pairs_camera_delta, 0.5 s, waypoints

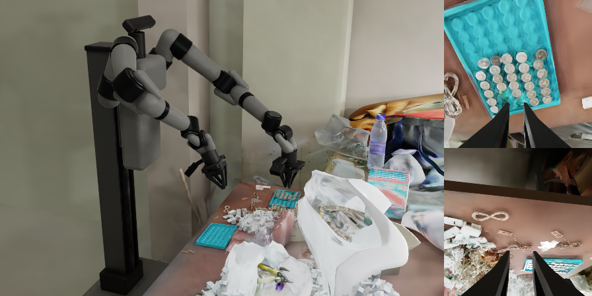R 5 129 1816, 41 89 21, 25 -33 91, 21. L 239 133 1878, 0 94 34, -83 -19 52, 13. Camera 819, 0 -94 -34

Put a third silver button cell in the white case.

R: position x=+0 y=+0 z=+0 rotation rx=+0.0 ry=+0.0 rz=+0.1 grip=+1 | L: position x=+1 y=+6 z=+7 rotation rx=+0.2 ry=+0.0 rz=+0.3 grip=-1
